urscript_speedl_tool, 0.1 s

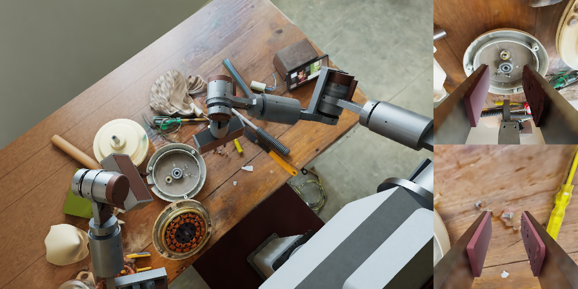R 6 1162 323, 0 100 -1, 90 0 43, 27. L -207 1072 190, 29 94 18, -52 -1 85, 31. Camera 1206, 0 96 27, 100 0 0

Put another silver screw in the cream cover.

speedl(in_tool([-0.002, 0.001, 0.053, 0.01, 0.00, 0.24]), a=5) # right
rq_move(172) # right
speedl(in_tool([0.000, 0.000, 0.000, 0.00, 0.00, 0.00]), a=5) # left
rq_move(164) # left
